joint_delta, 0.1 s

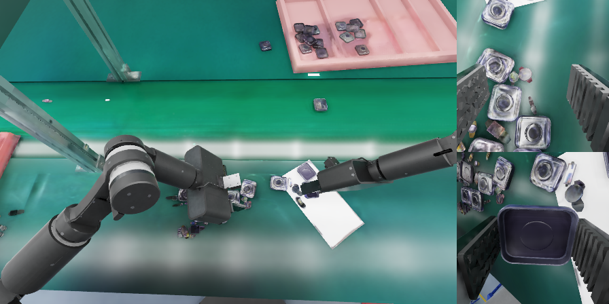R joints -63 82 79 -86 48 101 10, 525 -140 101, 0 57 -82, 20 -81 -56, 47. L joints -116 -92 137 -94 -40 84 23, 506 42 103, 0 -58 -82, -98 -17 13, 52. Camera 367 45 636, 43 3 -90, 2 -100 -2

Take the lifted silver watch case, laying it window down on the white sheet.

R568494417532419526456484 L441469570561552569472499
